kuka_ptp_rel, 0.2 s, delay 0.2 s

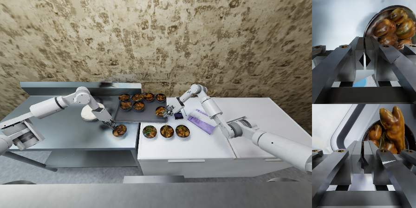R joints 143 -86 -89 -47 37 86 -105, 659 -92 59, 6 48 -88, 85 44 30, 3. L joints 47 58 -44 -89 -67 84 -37, 536 312 62, -9 -24 -97, -33 -91 26, 2. Torso joints 37. Base. Camera 110 -2 783, 68 -1 -73, -1 -100 1

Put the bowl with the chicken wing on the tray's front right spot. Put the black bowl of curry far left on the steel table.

R: PTP_REL {A1 -0.01, A2 0.00, A3 0.00, A4 -0.26, A5 0.06, A6 -0.02, A7 0.00}
R: GRIP(18.3)
L: GRIP(12.4)
